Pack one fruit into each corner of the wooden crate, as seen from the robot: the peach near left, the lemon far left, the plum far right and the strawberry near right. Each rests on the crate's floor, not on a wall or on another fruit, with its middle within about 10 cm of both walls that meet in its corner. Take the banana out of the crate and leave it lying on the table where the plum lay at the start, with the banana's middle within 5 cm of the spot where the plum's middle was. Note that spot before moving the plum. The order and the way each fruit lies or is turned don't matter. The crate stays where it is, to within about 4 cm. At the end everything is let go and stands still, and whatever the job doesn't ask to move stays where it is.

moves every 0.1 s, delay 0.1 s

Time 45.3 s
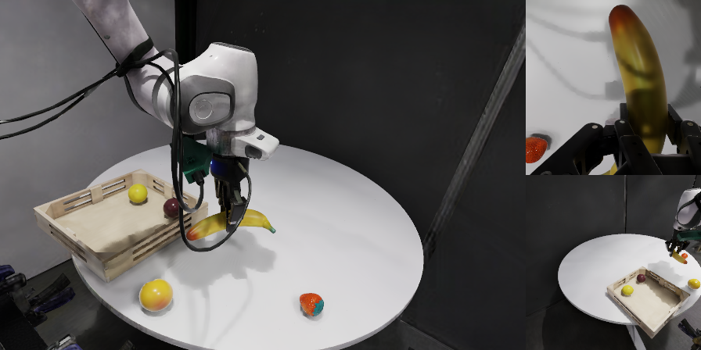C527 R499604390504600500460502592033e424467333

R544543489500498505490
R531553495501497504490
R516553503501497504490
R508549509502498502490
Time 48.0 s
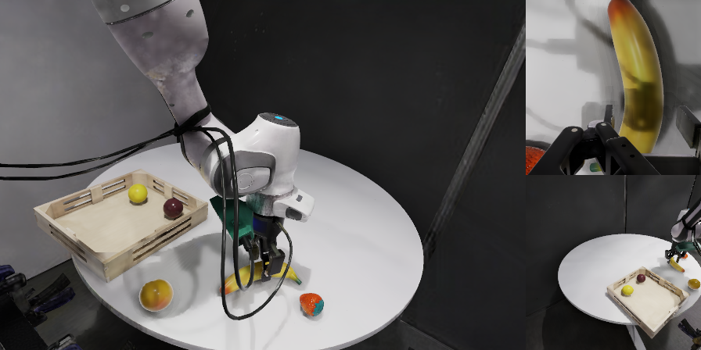C527 R516627387502600501458500591059e442483340

R512438479498494502500
R529453464498490502525
R544468454498488502525
R552485450497486502522
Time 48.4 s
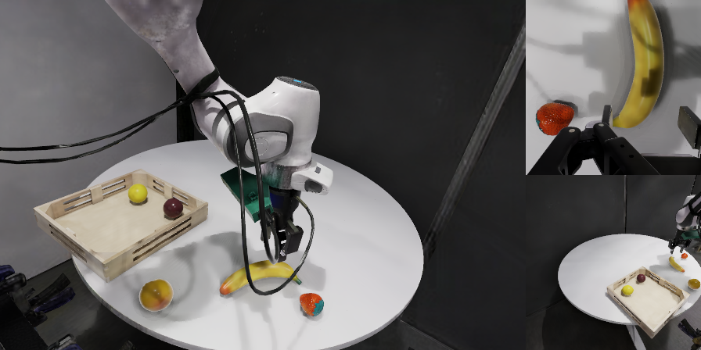C527 R523611383502600502452499588066e439477335

R554498452497484502513
R546510463497484502500
R538519474497483502500
R524522486497485502500
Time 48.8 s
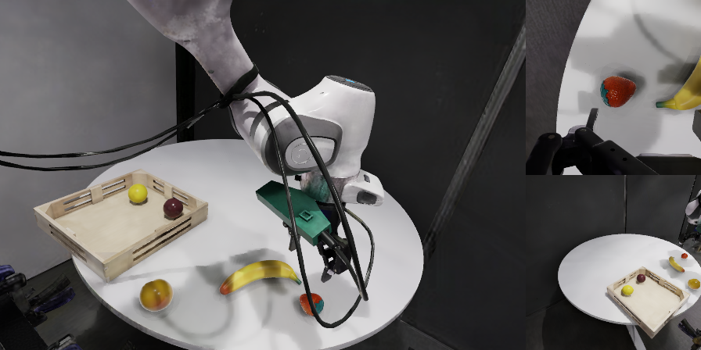C527 R538608368502600503440499580084e444479329

R514521494497486502500
R507514499497491501500
R503507500497494501500
R502502500497497501500
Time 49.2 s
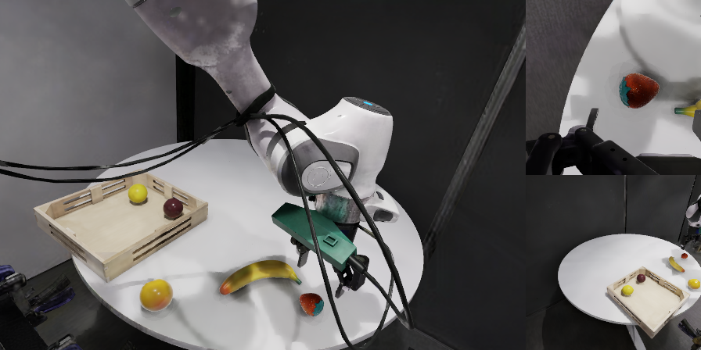C527 R543614365501600503431498573084e450484328

R502500498497498501500
R501500497497498501500
R500501496497498501500
R500501497497499501500
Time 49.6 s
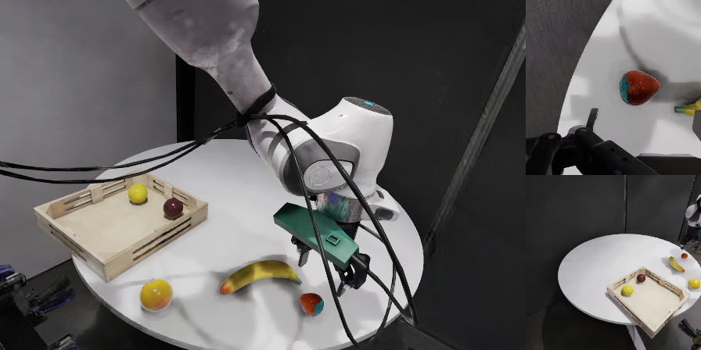C527 R544614366501600502430499571084e450485328

R500501498
hold
hold
hold
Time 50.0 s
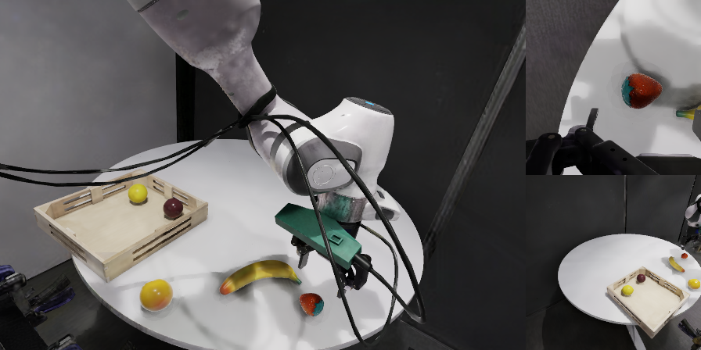C527 R544614365500600501429500570084e450485328

hold
hold
R498510499
R497520498
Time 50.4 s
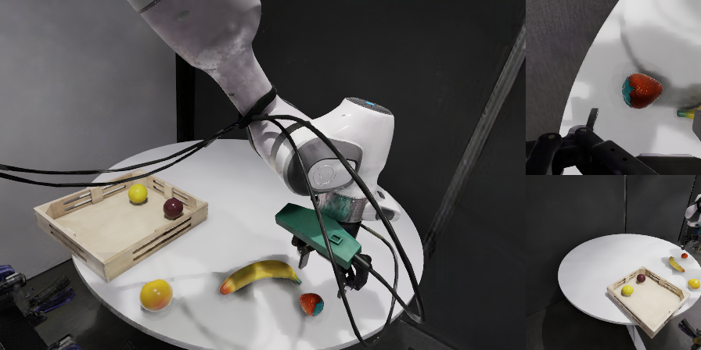C527 R544614365500600500429500571084e451486329

R498533498
R500542499
R503541500
R505537501
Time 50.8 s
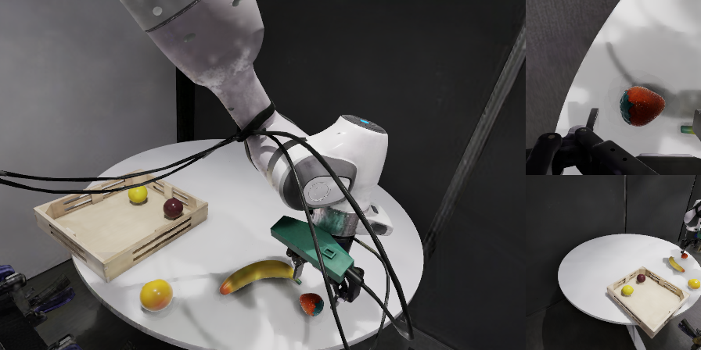C527 R542622364498600499429499571084e453489330

R507527502501500497500
R508518503501500497500
R508509503501500497500
R507504503502500497500
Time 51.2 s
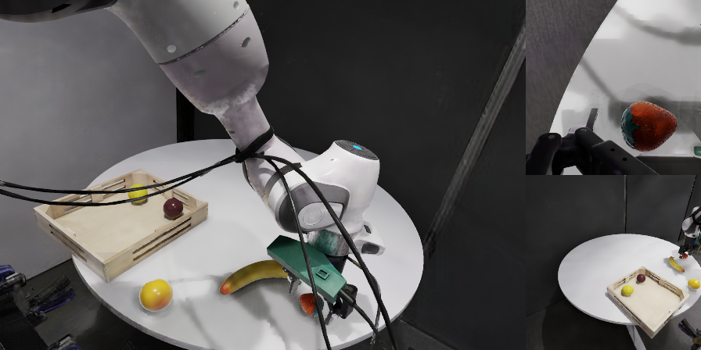C527 R541631364497600499429499571084e456494331

R506501502502500497500
R505500502502500497500
R505501501501500497460
R504501501501500497460
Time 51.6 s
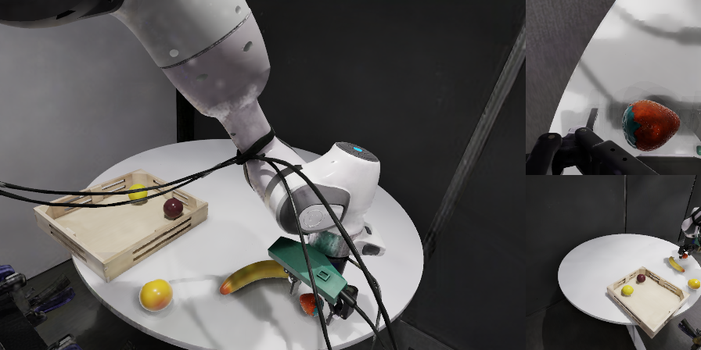C527 R542632364498600499429499571082e456495331

R503501501501500498460
R501502500501500499460
R499501499500500499460
R498501499500500500460
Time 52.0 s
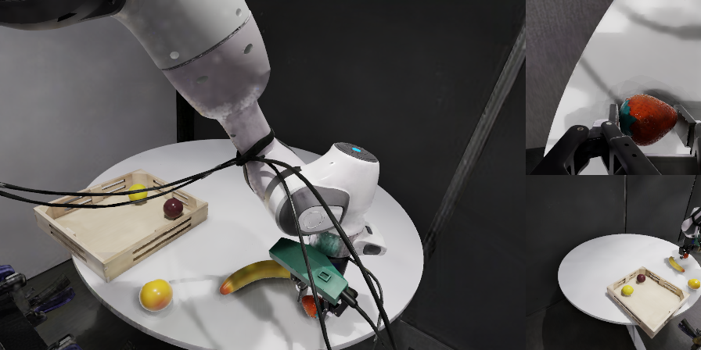C527 R544632365500600500429500571049e456495331

R497501499500500500460
R497501499500500500460
R497501499500500500460
R497501499
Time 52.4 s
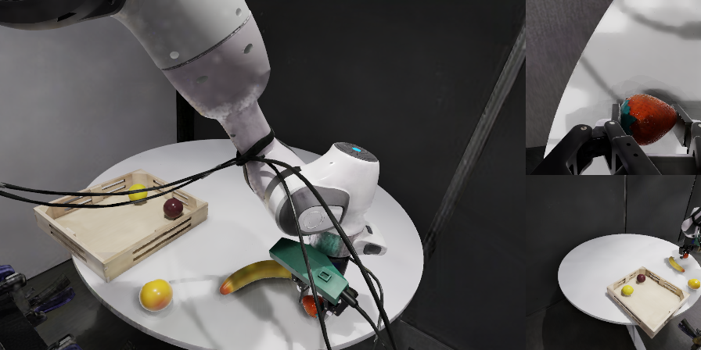C527 R544632365500600500430500571047e456494331

R497501499
R497501499
R497501499
R497501499
R497501499
R497491499
R497482499
R495461499
R493441500
R478427503
R461421506
R437431511499500503490
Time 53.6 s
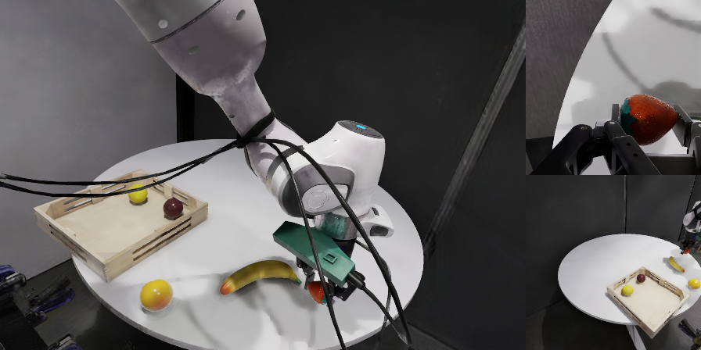C527 R544620366503600502430501571047e452488330

R419444514498500503490
R406462516498500503490
R401475516498500502490
R403484516
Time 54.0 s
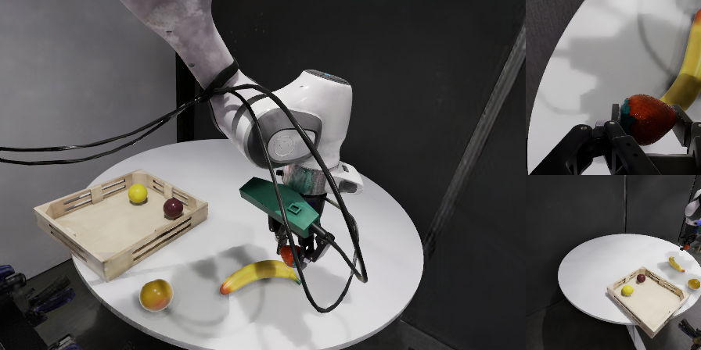C527 R526607373501600502429499571047e439474328

R406488515
R408488515
R411487515
R412486515
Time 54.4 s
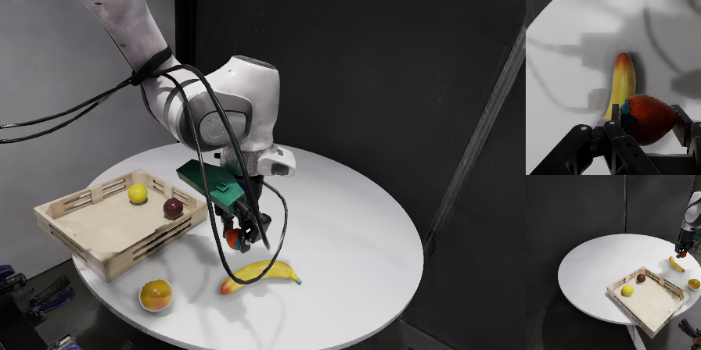C527 R498606381499600501429499570047e426466328

R414486516
R415486516
R416487516
R418489516
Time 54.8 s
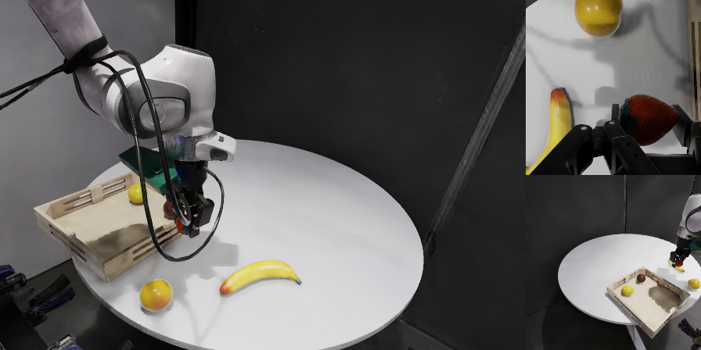C527 R472606388499600501429499570047e415461327

R419492517
R425503516
R430513516
R447528511
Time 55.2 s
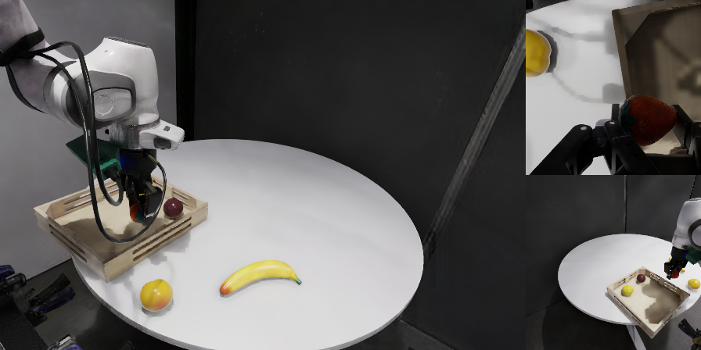C527 R446607395500600501429499570047e407458327

R462541508
R481547505
R494550504
R503543503
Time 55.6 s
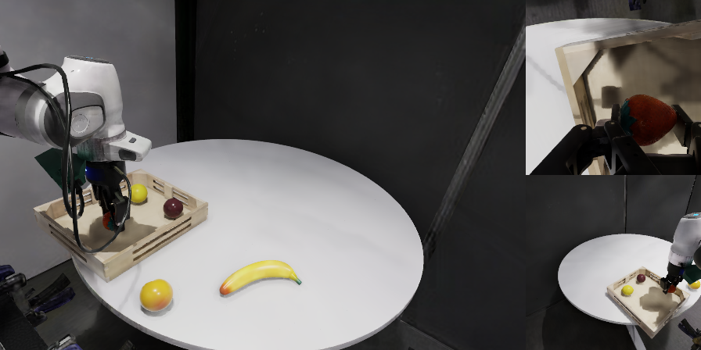C527 R432618397501600501428500570047e408461333

R508536504
R509525507
R509517509
R508509509
